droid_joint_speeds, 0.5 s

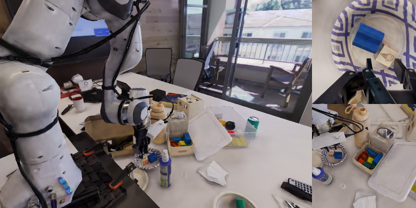R joints 9 39 -8 -147 -26 184 -80, 367 25 49, -4 -7 -100, -95 -30 6, 39. Camera -17 -483 632, 62 65 -43, 71 -70 -3

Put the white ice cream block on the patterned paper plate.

[-0.19, -0.35, 0.19, -0.13, 0.03, -0.25, -0.07, 0.55]
